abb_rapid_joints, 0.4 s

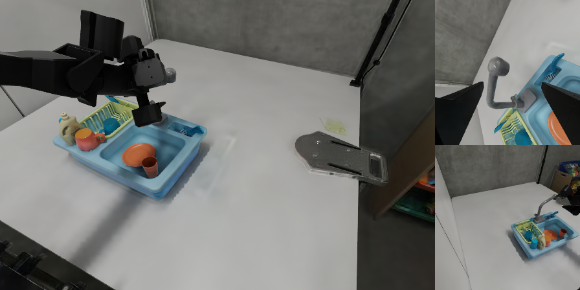R joints -2 124 92 0 -1 60, 610 -20 273, 85 -1 -53, -47 -48 -74, 85. Camera 206 -359 576, 65 28 -71, 40 -91 1
MoveAbsJ [-2.4,123.7,92.1,-0.3,-1.3,59.8], vmax, fine, tool0;
g_MoveTo 85.4;

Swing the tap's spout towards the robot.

MoveAbsJ [-1.8,133.7,98.6,11.1,-0.7,49.6], vmax, fine, tool0;
g_MoveTo 86.0;
